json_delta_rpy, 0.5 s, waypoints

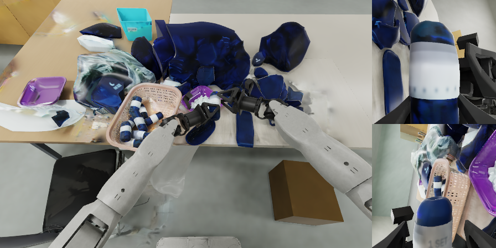R 669 -88 206, 48 85 -21, 14 -31 -94, 64. L 621 -59 189, 50 -85 -14, -21 -28 94, 42. Base. Head 0 57. Camera 158 60 799, 54 0 -84, -1 -100 -1

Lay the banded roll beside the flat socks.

{"right": {"position": {"x": 2.6, "y": 26.1, "z": -8.2}, "grip": 0.30}, "left": {"position": {"x": -1.0, "y": -0.8, "z": -0.8}, "rotation": {"roll": 0.1, "pitch": 0.1, "yaw": -0.3}, "grip": 0.30}, "base": {"forward": -0.4, "left": 0.0, "turn_left": 0.1}}
